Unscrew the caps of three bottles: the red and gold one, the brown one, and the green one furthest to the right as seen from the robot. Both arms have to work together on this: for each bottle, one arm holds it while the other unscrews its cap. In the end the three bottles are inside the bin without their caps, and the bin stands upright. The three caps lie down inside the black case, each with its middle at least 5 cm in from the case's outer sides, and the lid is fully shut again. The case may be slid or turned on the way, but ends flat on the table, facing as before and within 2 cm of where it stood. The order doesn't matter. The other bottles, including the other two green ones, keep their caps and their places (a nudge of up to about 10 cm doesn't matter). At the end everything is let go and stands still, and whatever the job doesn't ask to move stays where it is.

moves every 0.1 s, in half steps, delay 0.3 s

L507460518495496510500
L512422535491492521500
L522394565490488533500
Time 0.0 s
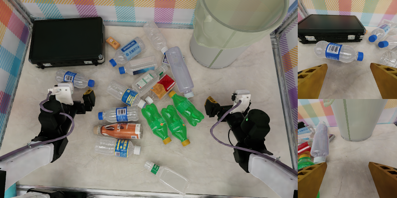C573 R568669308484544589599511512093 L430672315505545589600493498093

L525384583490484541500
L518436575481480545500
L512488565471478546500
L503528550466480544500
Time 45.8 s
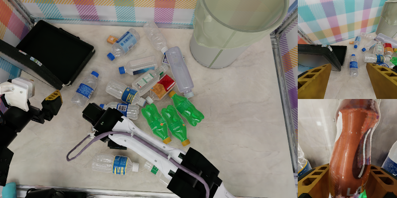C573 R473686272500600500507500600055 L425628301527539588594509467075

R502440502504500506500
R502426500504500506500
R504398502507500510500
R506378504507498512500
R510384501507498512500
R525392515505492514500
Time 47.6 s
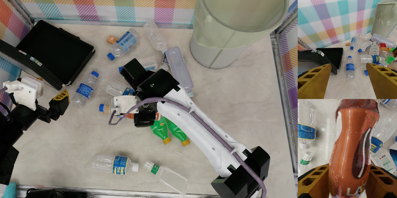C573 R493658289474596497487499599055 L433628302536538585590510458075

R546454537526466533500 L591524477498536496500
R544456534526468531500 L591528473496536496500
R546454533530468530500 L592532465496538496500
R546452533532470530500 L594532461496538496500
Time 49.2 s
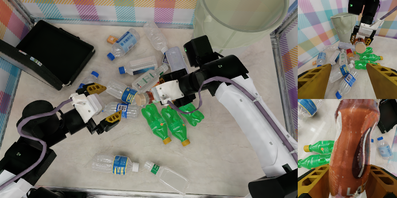C573 R512648301446584506462470588055 L475629290577531557556511418075

R502504502 L528528468494516500500
R502504502 L528528468494516500500
R502504502 L524528469494516500500
R502504502 L517530473492512500500
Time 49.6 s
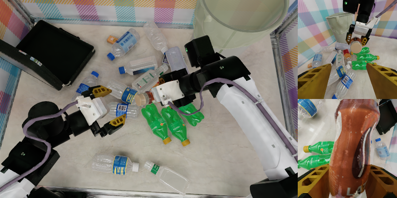C573 R512647301445583506462469587055 L478630289579531553553510416075

R502504502 L513530477492510500500
R502504502 L513530477492510500500
R502504502 L511530477492510502500
L511530477490510503500
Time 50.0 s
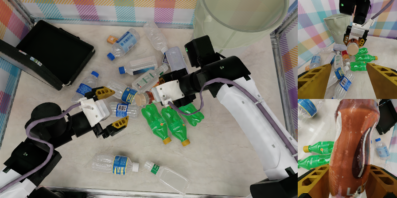C573 R512647301445583506463468587055 L480629288580530552551511415075

L509526479492508502500
L505518486494506502500
L502512492
L500506496
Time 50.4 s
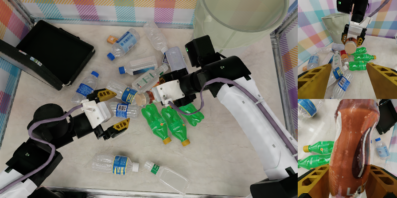C573 R512647301445583507463468587055 L481631286582531549548509413075

L500504498
L498504500
L498504500
L498504500
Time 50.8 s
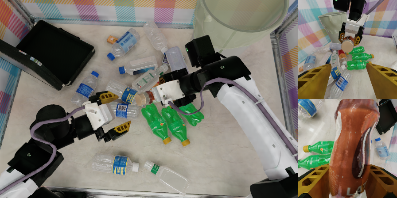C573 R512647301445583507463468587055 L482632285583531547547508412075

L498504500
hold
hold
hold
hold
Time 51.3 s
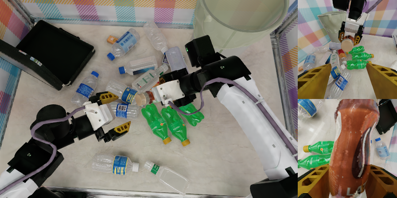C573 R512647301445583507463468587055 L481633284582532547547508412075

hold
L521486513
L537478524
L538472526
L534464530504494498500
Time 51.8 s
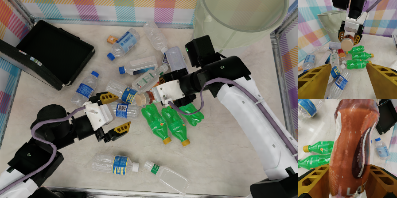C573 R512647301445583507463468587055 L482634284582533546546508412075

L528466530506492496500
L530470532504492496500
L524472531504492496500
L520468529506490494500
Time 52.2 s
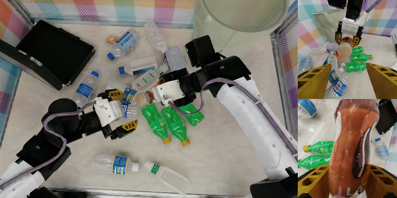C573 R512647301445583507463468587055 L488633287583535543543508410075

L518468527508490494500
L518470527508490494500
L520470529508492492500
L520466529510492491500
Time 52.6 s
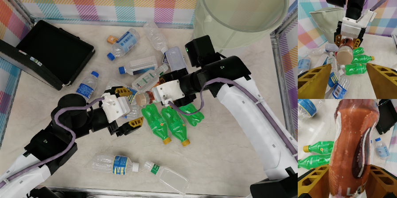C573 R512647301445583507463468587055 L491634288583537542543507410075

L520462529509492489500
L515458525511492489500
L509456524511492489500
L507456522511492489500
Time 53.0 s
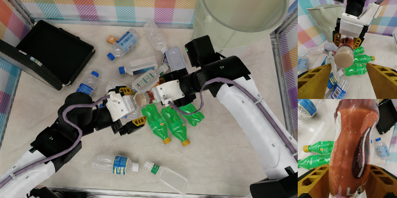C573 R512647301445583506463469587055 L493636289582539542543506410075

L507458522511492489500
L507458522511492489500
L507458520509492489500
L505464518508492492500
L505476512506496494500
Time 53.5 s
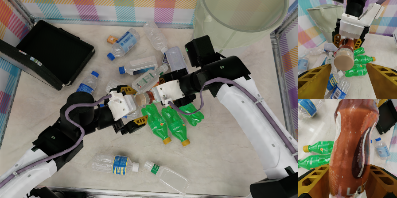C573 R512647301445583506463469587055 L494635290582537543543506410075

L500490506
hold
hold
L500504500
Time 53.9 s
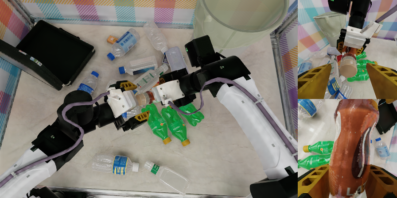C573 R512647301445583506463469587055 L495630292583532546546508412075

L500504500
L500504498
hold
hold
L496500496500500502494
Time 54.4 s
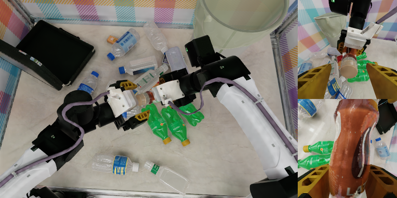C573 R512647301445583506463469587055 L495630292583532546546508412075

L492496492500500500494
L492498492500500500488
L492498492500500502488
L492498494500500502488
L492498494500500502488
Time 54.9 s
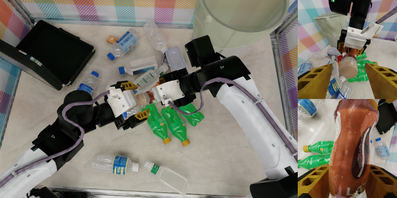C573 R512647301445583506463469587055 L495630292583532546546508412066

L492498492500500502488
L492498494500500502488
L492498494500500502488
L492500494500500502488
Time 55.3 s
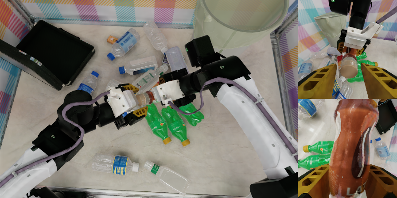C573 R512647302445583506463469587055 L495630292583532546546508412047

L494500494500500502488
L496504496498500502488
L498504496498500500488
L498504496498500500494
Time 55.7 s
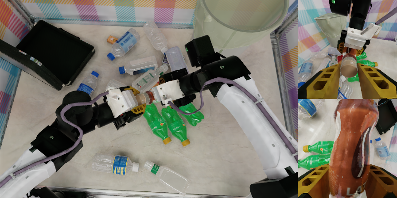C573 R512647302445583506463469587055 L495630292583532546546508412034

L498504496500500500494
L498504496461486478494
L498504496421472456504
L500506496388458438500
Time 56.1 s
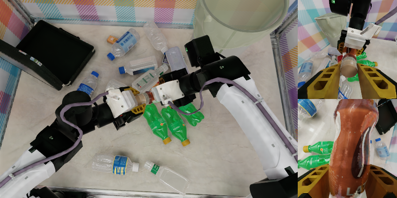C573 R511647301445583506463469587055 L494630292582532546547508412033

L500504498368452425500
R502500504 L502502498359448420500
R500500504 L502502498353446416500
R500500506 L504500496353446412500
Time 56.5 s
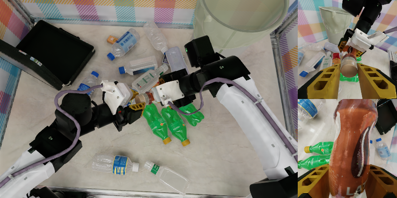C573 R512647301445583505463470588055 L494630292582533547557466425033

R500500506 L506498496353448412500
R500500506 L508494494355448410500
R496498502 L510492493357448410500
R492498500 L495486486398464434500
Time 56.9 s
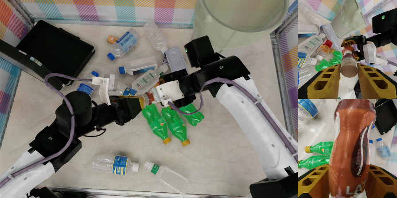C573 R512648301446584506463470588055 L493631293580535549547413485033

R492498498 L485482481437480455500
R492498498 L481478477468494474500
R494500496 L489482483483500483500
R498500494 L489502489488502493500
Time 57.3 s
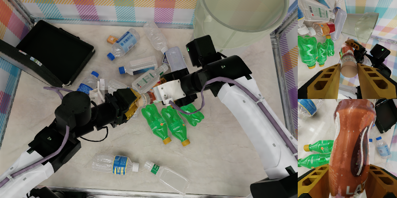C573 R513647302446584507463469588055 L491631292580536549514410542033

R498500494 L491514488488502497500
R498500494 L487516489490502499500
R500500494 L487510487492504498500
R500500494 L487508489494504498500
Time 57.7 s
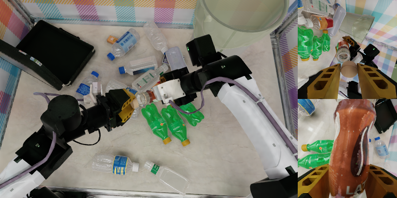C573 R513647303445583508463468587055 L489626290581532549508411545033

R498500494 L489510489494504498500
R500500494 L493512490494504498500
R500500494 L498514494494504498500
R500500494 L500516496494504498500
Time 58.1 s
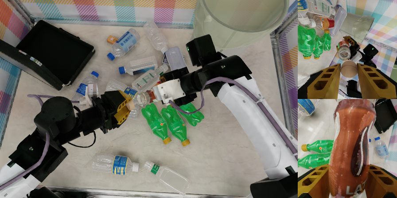C573 R513647303445583508463468587055 L486625288581532549507411546033

R498500496 L502516498494504498500
R498500496 L502514498494504498500
L504512498496504498500
L504512500
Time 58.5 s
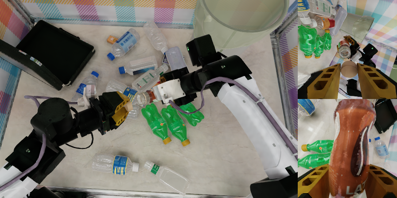C573 R513647303445583508463468587055 L485625288581532549507412546033

L504510500
L502504504
L502502506
L502500506
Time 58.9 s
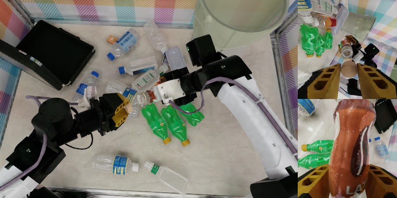C573 R512647303445583508463468587055 L485627287582533547508413548033

L502500506
L502500504
L502498504
L502496502
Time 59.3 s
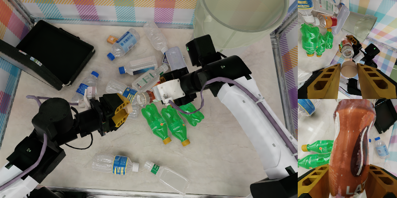C573 R512647302445583508463468587055 L485627287582533546508413549033

hold
hold
hold
hold
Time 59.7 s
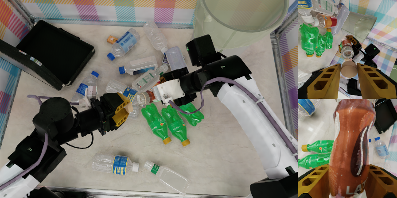C573 R512647302445583508463468587055 L485627287582532546507413548033

hold
R509486516510504497500 L492508529501490510500
R520470531522510495500 L481514559503482520500
R524464539528512494500 L478514571505478524500
R535448550538518494500 L467506584510472528500
R544430562546522493500 L459506584512472533500
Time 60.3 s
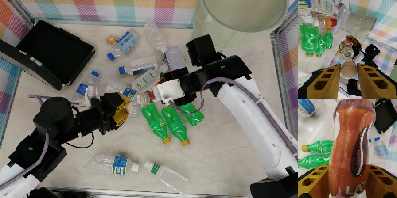C573 R512647302445583508464468587055 L486629289581535547508414550033

R543422560548522493500 L458508578510474533500
R552412567552526493500 L452516579506472538500
R558412569552528493500 L448522577506472540500
R556420563548528493500 L450520569504476538500
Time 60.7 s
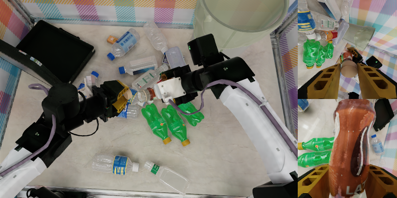C573 R514643306447583519467460585055 L482631302571541557512413548033

R558412565550530495500 L442524569504476540500
R560402563552532495500 L438526572502476544500
R557406559550530495500 L443520563502478540500
R563394557552532497500 L439524562500478544500
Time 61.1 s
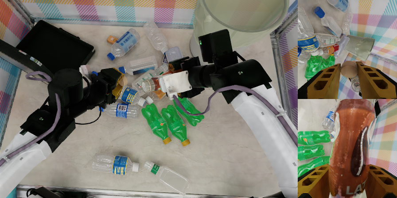C573 R519636312451580535473448581055 L477635312558549565519414548033

R567388554554534499500 L433528560499478546500
R565394550550532499500 L437524554498480542500
R567384550552534501500 L431528552496480544500
R571378550552538503500 L427528548495480546500
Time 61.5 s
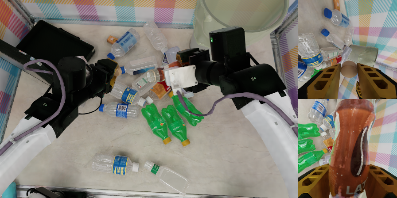C573 R524628317456574551480436575055 L471639322543556571528417549033

R569384546550536503500 L432524546494482544500
R573380550550538505500 L426526542495482546500
R575376556551540509500 L422530540493482548500
R573380556549540509500 L426526536491482547500
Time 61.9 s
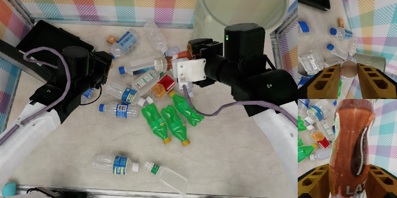C573 R529619321462565566488426567055 L464643331527562573536423552033

R574376564547540513500 L424526534489482547500
R574368572549542515500 L422526530489484547500
R562378561545534513500 L437520518490488539500
R558386565543534512500 L437520514488488539500
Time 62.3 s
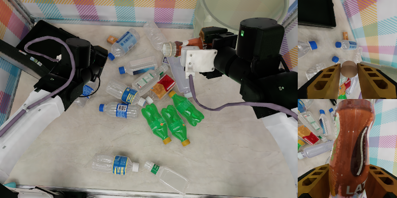C573 R535612326468557576498420560055 L456647338511567574544430557033

R558408577535534514500 L437520514486488539500
R563410595533538520500 L429520522486488543500
R572410604533542522500 L421526522485486545500
R561420579531534518500 L434522510484488539500
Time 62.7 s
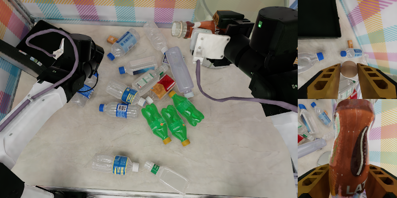C573 R540602333473547584509414551055 L450650342499569572550438560033

R562426577529534518500 L436520506484490539500
R567428580529534522500 L434518504482490541500
R576426596532536526500 L426520510481488545500
R569438578527532521500 L434516506482490539500
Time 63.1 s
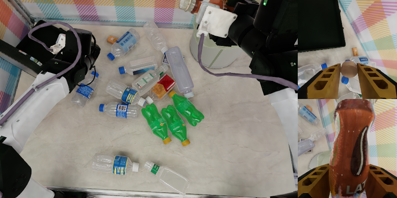C573 R544599344478542588522414546055 L443654346487571569555447565033

R572444574527532521500 L432520500480490539500
R574440576529532522500 L430518498478490541500
R585436585534534526500 L424520502477488545500
R576440568531530520500 L436516498480490537500
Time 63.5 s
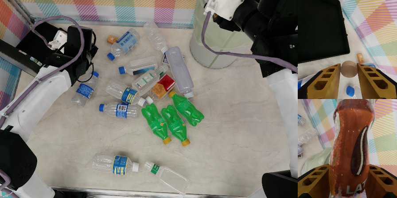C573 R550598355483538591536416541055 L437657349475571566558456568033

R580454566529530522500 L431518492476490539500
R580456566530532526500 L427518492474490544500
R582452569532532528500 L426516496475488546500
R584474563524534533500 L412528495469486550500
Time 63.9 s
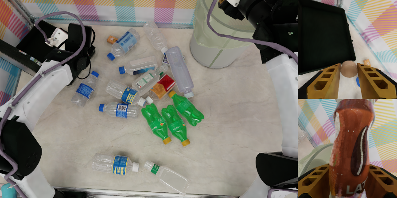C573 R556599365487533593548420535055 L430660352464570562561467572033

R579492556518534535500 L401536494465486552500
R564484538518530527500 L415528489468488544500
R556494533514528529500 L421532488472490534500
R554500527512528531500 L431532492475490525500
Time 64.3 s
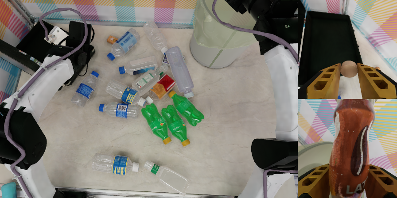C573 R563603374491531595563428529055 L422664355451568555561482577033

R550490525513526523500 L448520495481492521500
R551506525509526524500 L452526495481492517500
R550518527507526522500 L456526492481492515500
R550522527505524522500 L458526496483492513500
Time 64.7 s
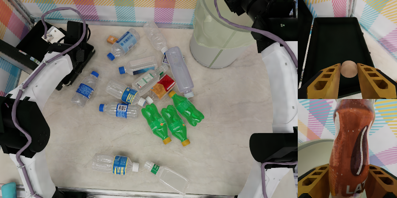C573 R565608376493534594574439528055 L414669357444567549559491580033

R550516525507522516500 L459524490483494513500
R547504523511520509500 L461522486483494513500
R543492520512518503500 L465520488483496511500
R539482518514516499500 L469520492485496511500
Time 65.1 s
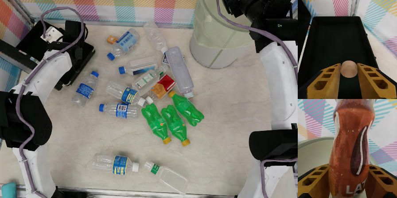C573 R566613377494537593582449526055 L410673359442567546557493582033

R539478518516516497500 L471520492485496511500
R539478518516516497500 L473518491484496509500
R539478518516516497500 L473516491484496509500
R535478518514514497500 L471516492484496509500
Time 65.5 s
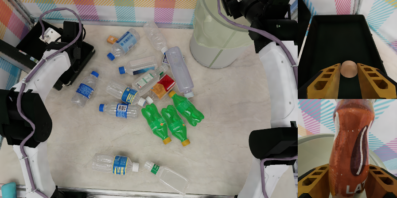C573 R567615377494539592583451526055 L407676359441568545556494583033

R529480514512510497500 L475514487484498509500
R517482511510506497500 L479514483484498509500
R504476506510502499500 L485512483484498509500
R498474502508500500500 L487512483484498509500
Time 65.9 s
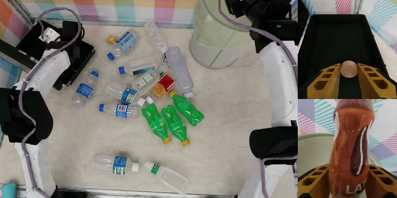C573 R571615379499536593584450520054 L405677361441567544555494583033

R496480500 L487510483484498509500
R494486498 L487510483484498509500
R494488498 L487508483484500509500
R496490498 L487504483488498507500
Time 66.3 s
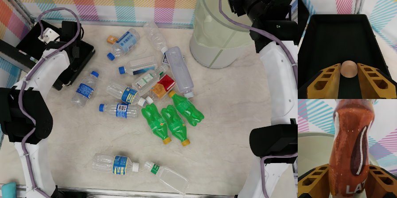C573 R572614380501534594584449517054 L405677361441568544555494583033

R496494498 L489502487490498507500
R496500498 L491498490496498504500
R496506498 L494498496
R498506498 L498500498
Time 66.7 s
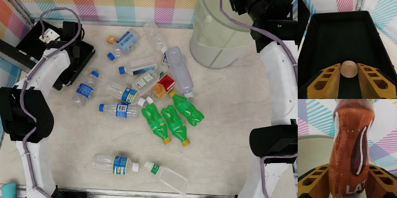C573 R572612380501532595584449516054 L404679359439569540555500584033

R498506498
R498506498
R498506498
R498506498
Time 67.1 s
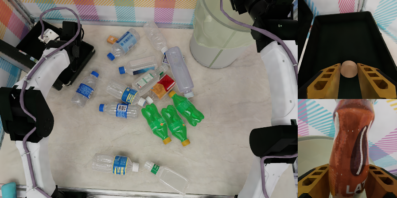C573 R572611380501532595584449516054 L404678359438568539554501584033

R498506498
R500506498
R500522492490500501500 L500502498500500500514
R499538488482500499500 L500502498500500500513
R499552482474500499500 L500502498500500500508
R499560480470500500500
R499544484478500499524
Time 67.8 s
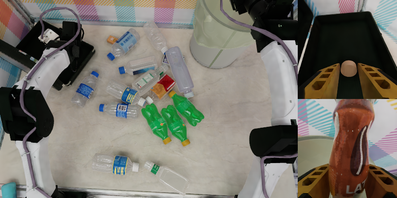C573 R572613380501533594584449517054 L403679359438568539554502584045

R502532492486500501524 L500496502
R502526496490500501515 L500496502
R500522498492500500500 L500496502
R498520498492500500500 L500494504
